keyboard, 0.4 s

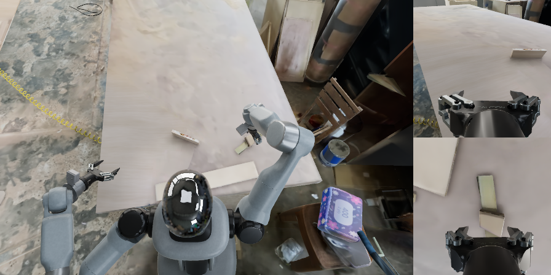R 282 1131 585, 19 98 9, -53 2 84, 88. L -470 1057 394, 35 59 73, 91 -3 -42, 101. Camera 1996, 1 89 46, 100 -1 0

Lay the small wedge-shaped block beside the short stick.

R> a2 f3 w6 e2
